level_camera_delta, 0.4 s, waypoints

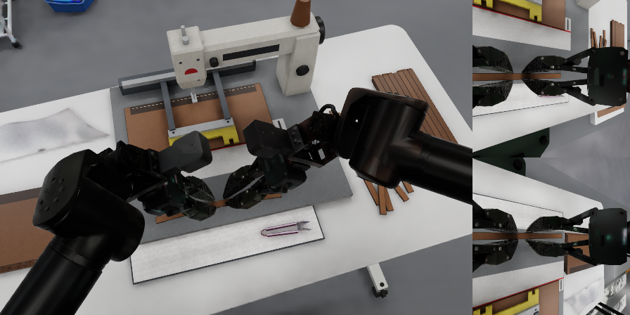R -13 737 302, -67 73 -15, -23 -1 97, 9. L -50 738 291, 52 84 12, 23 0 -97, 14. Camera 834, 0 88 47, 100 0 0

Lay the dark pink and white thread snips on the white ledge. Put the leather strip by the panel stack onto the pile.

R500504498500499500519 L500500500500500500494
